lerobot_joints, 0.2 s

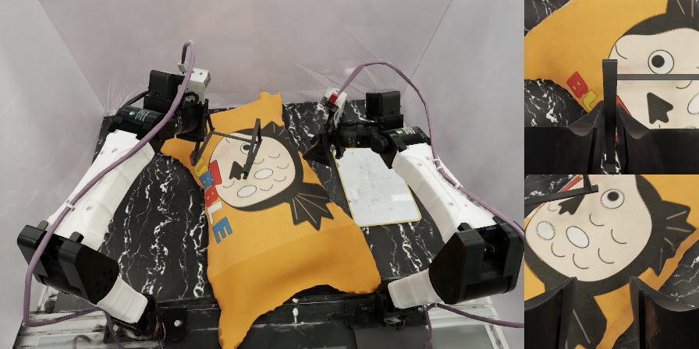R joints 8 85 74 -27 -50 -24, 362 -129 253, 39 83 -40, 88 -47 -10, 56. L joints -21 94 97 -44 1 -2, 411 143 276, 71 -28 -64, -35 -94 3, 10. Camera -102 18 841, 55 -3 -84, -5 -100 0
{"right_j1.pos": 7.8, "right_j2.pos": 84.8, "right_j3.pos": 74.5, "right_j4.pos": -27.2, "right_j5.pos": -50.0, "right_j6.pos": -23.7, "right_grip.pos": 62, "left_j1.pos": -21.0, "left_j2.pos": 93.9, "left_j3.pos": 97.4, "left_j4.pos": -43.7, "left_j5.pos": 0.6, "left_j6.pos": -2.1, "left_grip.pos": 11}

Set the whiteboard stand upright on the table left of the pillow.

{"right_j1.pos": 4.0, "right_j2.pos": 81.7, "right_j3.pos": 78.8, "right_j4.pos": -34.5, "right_j5.pos": -44.9, "right_j6.pos": -26.2, "right_grip.pos": 65, "left_j1.pos": -15.4, "left_j2.pos": 89.1, "left_j3.pos": 92.1, "left_j4.pos": -45.0, "left_j5.pos": 1.4, "left_j6.pos": 1.1, "left_grip.pos": 0}
